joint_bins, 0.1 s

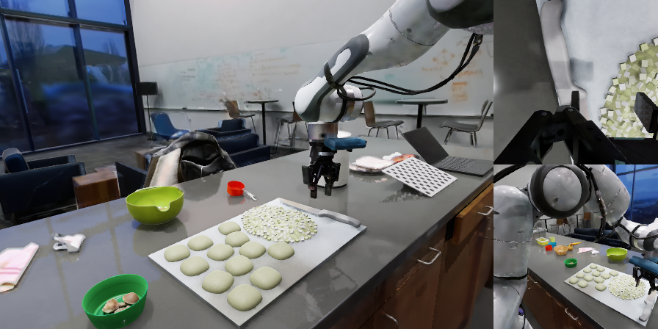R joints -37 19 14 -109 0 121 -14, 544 -226 96, -8 11 -99, 18 98 10, 60. Camera 51 507 429, 73 -64 -26, -67 -74 -4

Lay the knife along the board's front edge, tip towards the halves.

127 126 128 125 127 132 125 173
